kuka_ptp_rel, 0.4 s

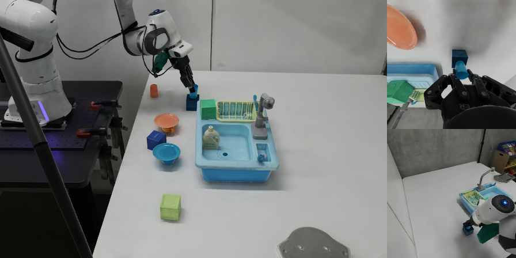R joints 55 40 -24 -134 -9 188 51, 502 267 100, 38 0 -93, 3 100 1, 40. Camera 536 -1041 846, -2 81 -59, 100 2 0

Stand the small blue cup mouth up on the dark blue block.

GRIP(0.6)
